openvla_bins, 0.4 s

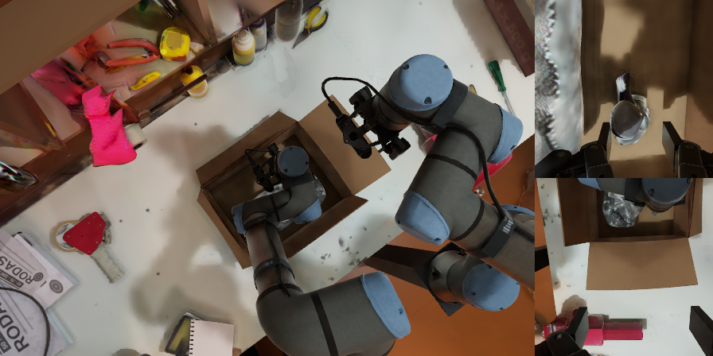R 214 -96 876, 0 12 99, -56 -82 10, 84. L 42 -41 1333, -8 1 100, -56 -83 -4, 45. Camera 1373, 0 -12 -99

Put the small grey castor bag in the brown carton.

128 128 128 128 128 128 246 128 126 108 128 128 128 133
